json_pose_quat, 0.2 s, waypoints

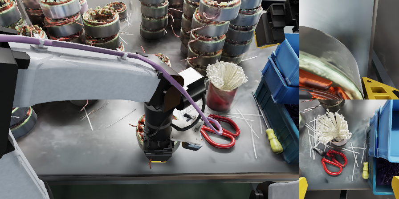R 266 -277 306, 46 0 -89, -1 -100 0, 93. L 167 -16 66, 1 -2 -100, -100 2 -1, 29. Camera -93 -2 539, 67 1 -74, -1 -100 -2
{"right": {"position": [0.266, -0.277, 0.306], "rotation": [0.001, 0.971, -0.005, 0.239], "gripper": 0.093}, "left": {"position": [0.167, -0.016, 0.066], "rotation": [0.004, 0.699, -0.715, 0.009], "gripper": 0.029}}

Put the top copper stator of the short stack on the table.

{"left": {"position": [0.164, -0.016, 0.031], "rotation": [0.001, 0.702, -0.712, -0.014], "gripper": 0.000}}
